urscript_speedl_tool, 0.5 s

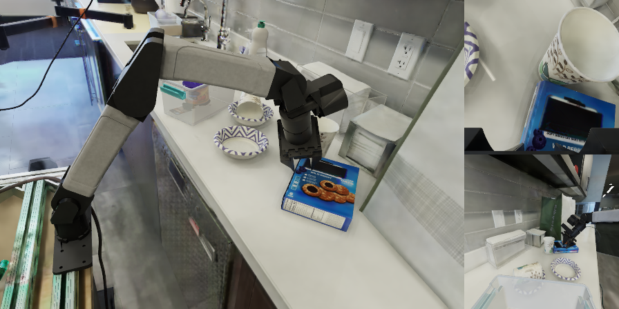R 201 407 566, 33 79 51, 94 -31 -14, 38. Camera 463, 5 56 83, 100 -9 0

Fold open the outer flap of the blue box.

speedl(in_tool([0.004, -0.006, 0.010, 0.00, 0.00, -0.01]), a=5)
rq_move(0)
